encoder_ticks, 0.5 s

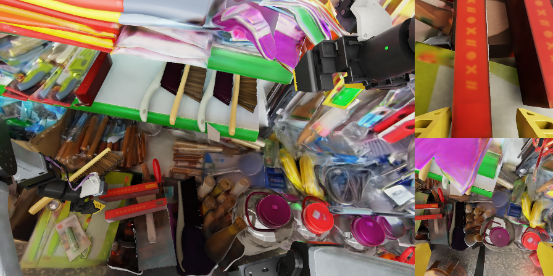R joints -13 76 98 -84 -7 -10, 270 -275 311, 48 1 -88, -2 -100 -3, 93. L joints 16 169 90 -30 38 114, 340 225 -251, -6 -65 -75, -100 4 4, 54. Camera 49 16 537, 51 -23 -83, -22 -97 13
1894,2915,3163,1093,1968,1933,93,2234,3966,3074,1711,2475,3346,54

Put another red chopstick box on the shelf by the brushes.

1894,2915,3163,1093,1968,1933,93,2224,4008,3098,1766,2507,3317,54
